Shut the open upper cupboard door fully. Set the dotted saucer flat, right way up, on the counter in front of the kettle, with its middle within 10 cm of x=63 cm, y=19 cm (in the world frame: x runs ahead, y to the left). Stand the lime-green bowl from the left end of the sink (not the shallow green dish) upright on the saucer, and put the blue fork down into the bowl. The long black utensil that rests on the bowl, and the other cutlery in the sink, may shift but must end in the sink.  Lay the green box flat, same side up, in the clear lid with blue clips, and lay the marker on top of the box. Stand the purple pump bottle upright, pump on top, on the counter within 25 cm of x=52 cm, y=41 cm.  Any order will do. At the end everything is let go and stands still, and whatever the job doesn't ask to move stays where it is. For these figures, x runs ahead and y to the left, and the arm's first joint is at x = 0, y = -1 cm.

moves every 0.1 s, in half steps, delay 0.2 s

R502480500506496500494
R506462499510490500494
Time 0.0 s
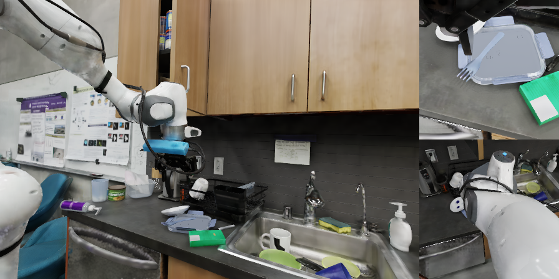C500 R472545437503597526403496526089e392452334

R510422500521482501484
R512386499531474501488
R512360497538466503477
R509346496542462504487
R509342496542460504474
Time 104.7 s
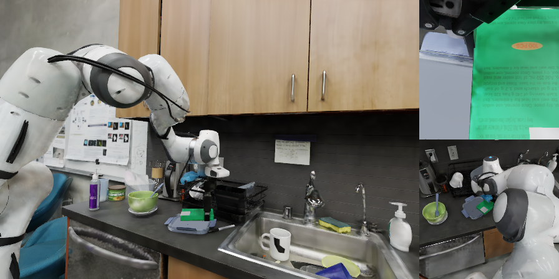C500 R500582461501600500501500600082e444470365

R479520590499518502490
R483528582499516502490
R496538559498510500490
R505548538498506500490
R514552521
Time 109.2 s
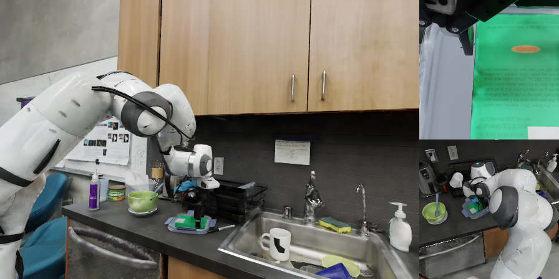C500 R493597478500600500514500599088e452481377

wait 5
R500476500
R500456500
R503426497500498500500
R506406492500494502500
R523416484502480500486
R538434478501466498486
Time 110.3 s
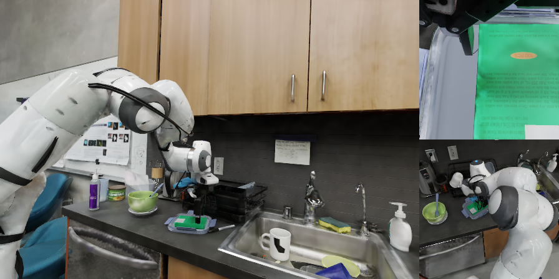C500 R493591478501600500514500599088e451479376

R545458474501458496478
R547474474501454498488
R549482475503452495478
R552482477502450493488
R552482479502450493478
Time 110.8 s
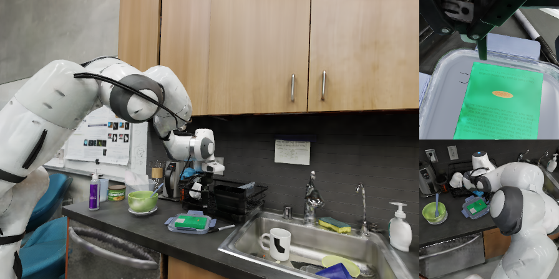C500 R499580474505600501493500600064e448475371

R547484482504452493486
R536488489505462495488
R532492494505466497486
R528494497505470497489
R525496500505474497492
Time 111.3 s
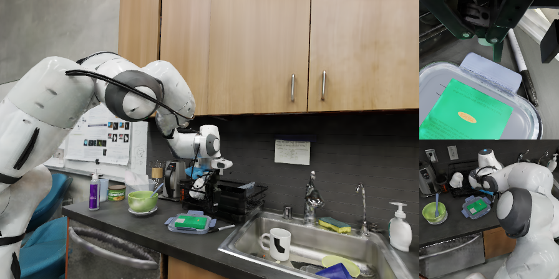C500 R507576469509600502466501594039e449474367

R525496502508476498500
R523498502508478498500
R523500502508480498500
R524500504508480498500
R520502507508482498500
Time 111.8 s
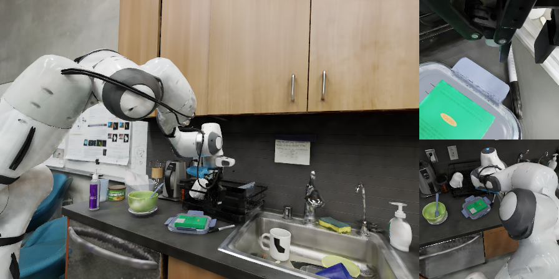C500 R510574467511599503454503589029e449474365

R516504508508486500500
R513504511508490500500
R511506512509494502500
R509506512509494502500
R509506512509494502500
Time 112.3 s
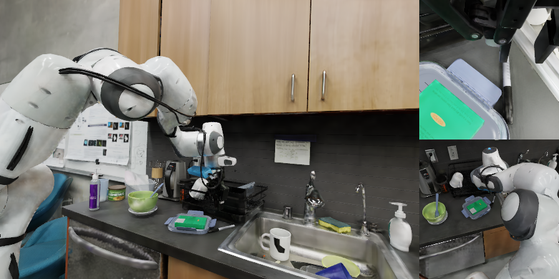C500 R512573466512599503448503586029e449474364

R509506512508494500500
R509506510506496500500
R506506507
R501504506
hold
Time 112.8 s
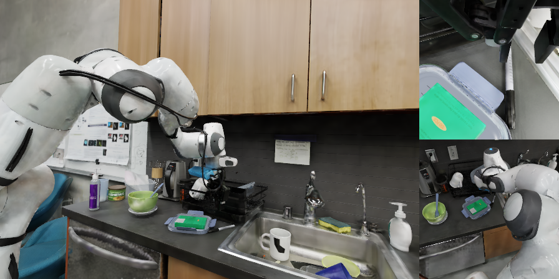C500 R513574467512599506447501585029e450475363

hold
R502496501
R502496500
R504496499
R504498499
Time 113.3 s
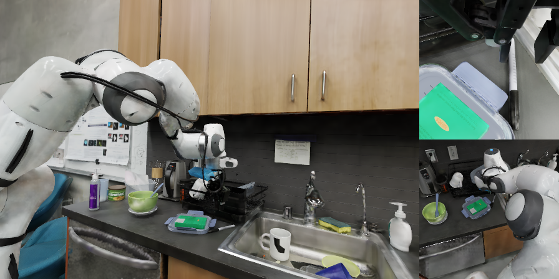C500 R513574468511599508446500584029e452476362

R501498498
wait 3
R506522500
R513542503497502503500
R518568508497502505500
R522582515498502507500
R519570518500502506500
R515564519
R513556517
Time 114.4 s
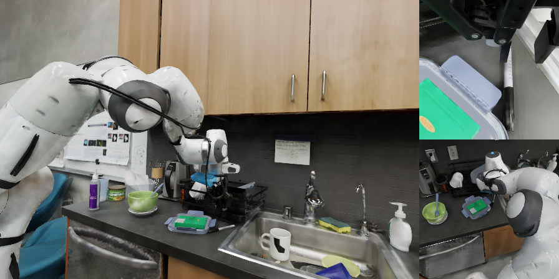C500 R516582467510599506446501584029e454479364

R512546516
R508540516
R506536515
R505532513502506500500
R505528513500506500500
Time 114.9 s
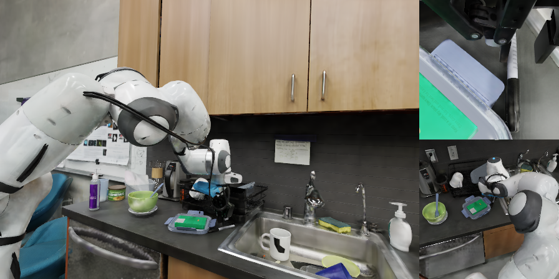C500 R517591468508600505445500584029e459485366

R502526510
R500524508
R500524506
R500520506501506498500
R500516506503504497500
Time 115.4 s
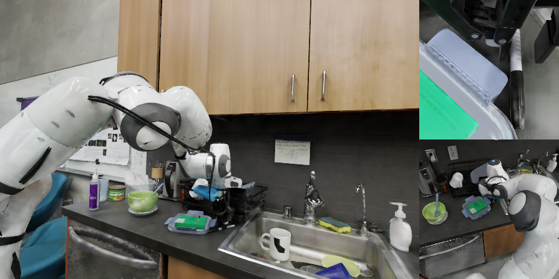C500 R517595468507600504445500584029e460487366

R500512506
R498510507
R497510505
R497510505
R497508503
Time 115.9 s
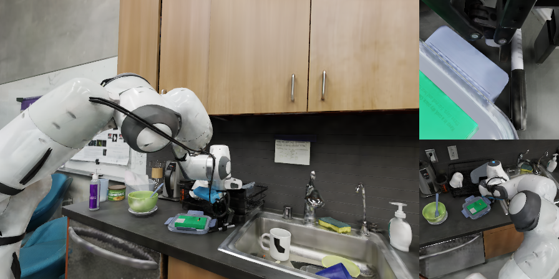C500 R517596469508600505445500584029e460488367

R499506502
hold
R500502498498502500471
R500502498498502500471
R500502498498500500474
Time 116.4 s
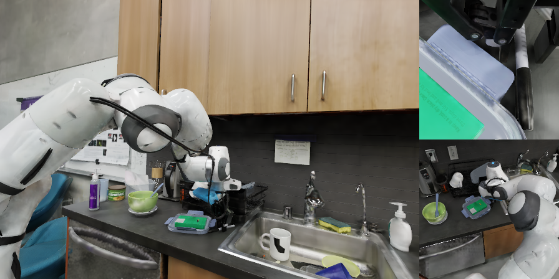C500 R517597469509599506447500585027e460488367

R498502499498500500484
R498502499498500500489
R498502499498500500489
R498502499498500500489
hold
hold
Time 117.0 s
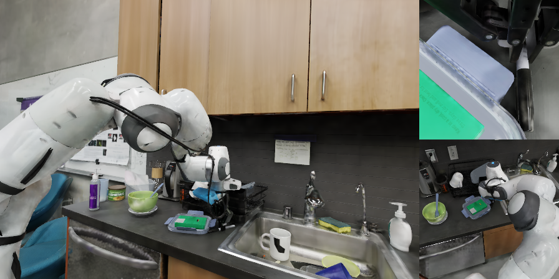C500 R517597469509599506447500585011e460487367

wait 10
R498496484
R497490472
R494460468
R491428465
R465416482500510502490
R437416497499516502490
R437438497497514503490
R425460504495518503490
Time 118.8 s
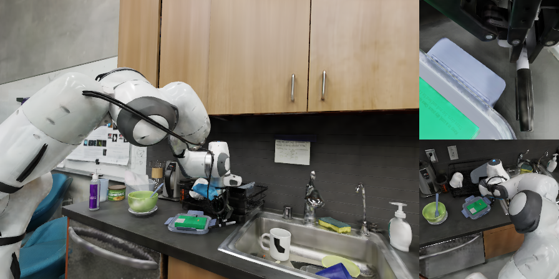C500 R516591468510599507450499586011e458484365

R420478510497522503490
R412486518497526503490
R405488526497528503490
R404484530499530502490
R412482526498528500490
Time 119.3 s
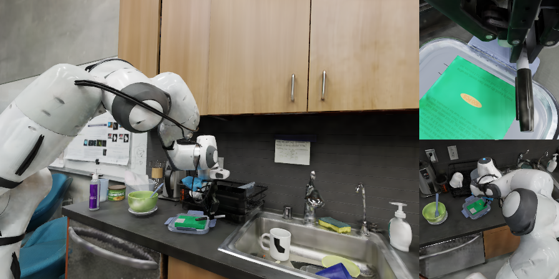C500 R503587473510599505461499592011e453478367

R434482516498522500490
R445486510498518500490
R454490505499516502490
R458494504499516502490
R466494502499512502490
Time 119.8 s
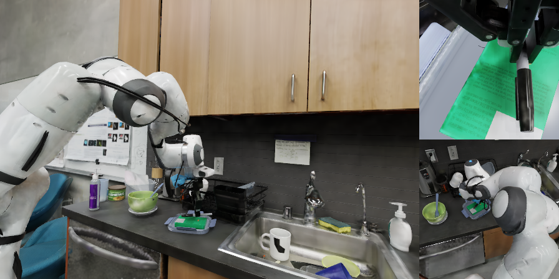C500 R489587479511599503475500597011e449476372

R477500498499508502490
R486504493
R492508492
R494506493
R495506495
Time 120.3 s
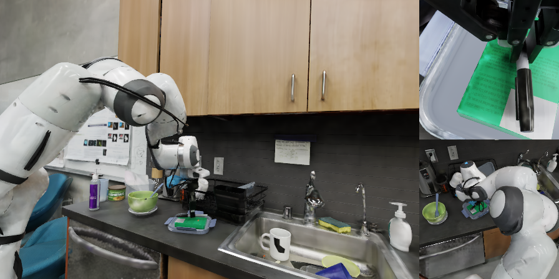C500 R484588480510599502481500598011e448476373

R495508497
R496510499
R498506500
hold
hold
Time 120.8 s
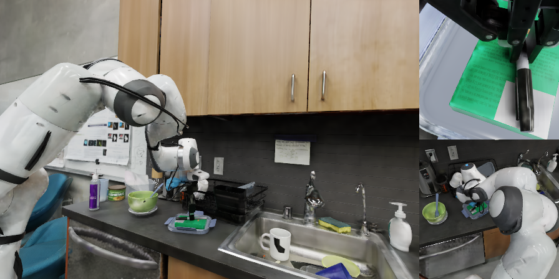C500 R484591478510600501482501598011e448476374

R499498504
R499498502
hold
hold
hold
hold
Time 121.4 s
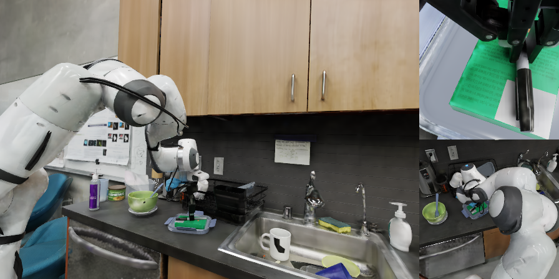C500 R484591479510599501482501598011e448476374

R498498500500500500519
R498498500500500500519
R500498500500500500518
R500498498500500500509
hold
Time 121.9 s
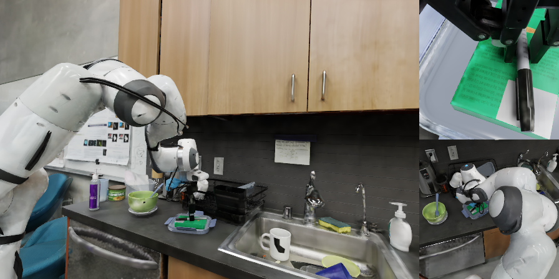C500 R484591479510599501482500598025e448476374

hold
hold
hold
hold
hold
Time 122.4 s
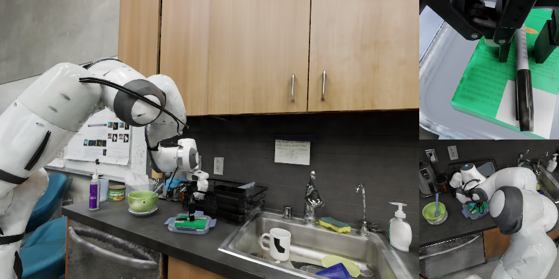C500 R484591479510599502482500598029e448476373

hold
R497480497
R496458491
R493422479
R489392466
R485380458
R485382454494498500500
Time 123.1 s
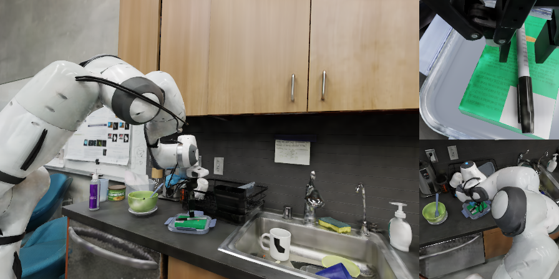C500 R483585479510599504482498598029e447474371

R485412458491498498500
R487440464492496500500
R489470472492496500500
R489488480494496501500
R490496484495496503500
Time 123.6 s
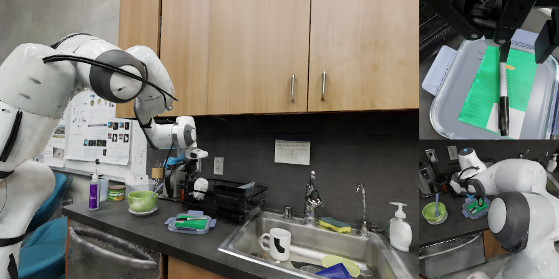C500 R482567475511599504484498599029e439465365

R491498488495496503500
R493496489497496503500
R493496489497496503500
R496494491
R498496492
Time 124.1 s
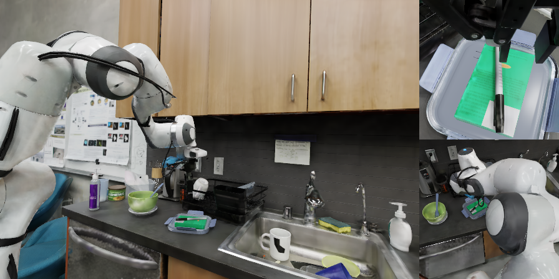C500 R481566474511599503483499598029e437464364

R499496496
hold
hold
hold
hold
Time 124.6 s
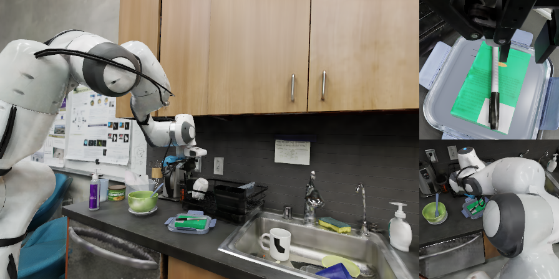C500 R481565473511599502482500598029e436463364

hold
hold
hold
hold
hold
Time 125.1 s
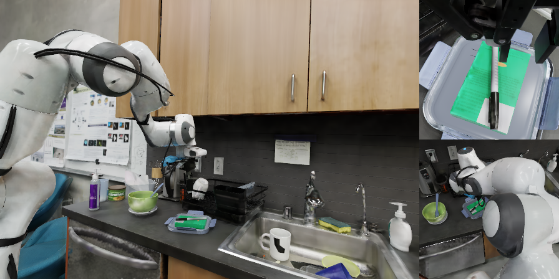C500 R481565473511599502482500598029e436463364

hold
hold
hold
hold
hold
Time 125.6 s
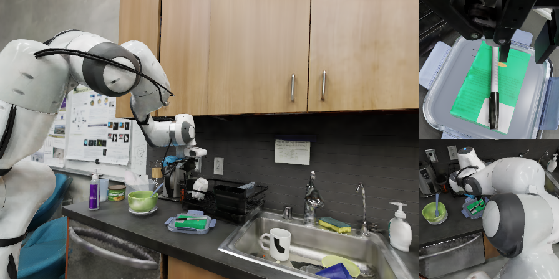C500 R481565473511599502482500598029e436463364

hold
hold
hold
hold
hold
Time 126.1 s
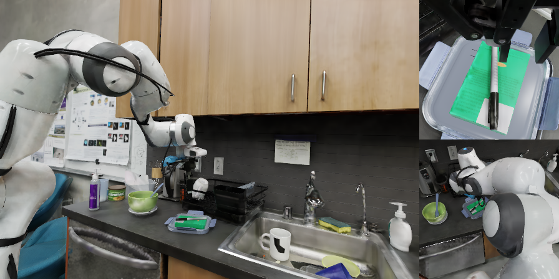C500 R481566473511599502482500598029e436463364

done
